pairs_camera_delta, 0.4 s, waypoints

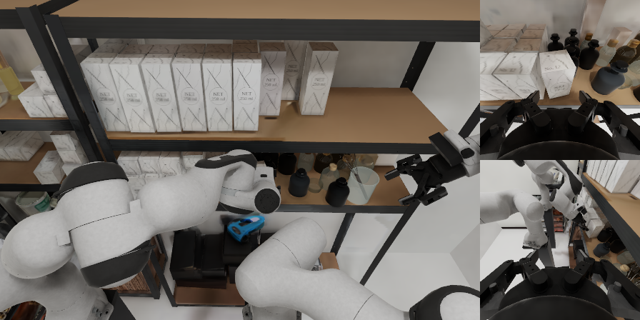R 424 79 740, -77 48 42, 1 -66 76, 85. L 78 107 1055, 2 -1 100, 100 2 -2, 85. Camera 869, 0 -75 -66

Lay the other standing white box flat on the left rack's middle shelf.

R: rotation rx=-0.1 ry=+0.0 rz=+0.0 | L: position x=+0 y=-24 z=+28 rotation rx=+3.7 ry=-1.4 rz=-1.2 grip=+1
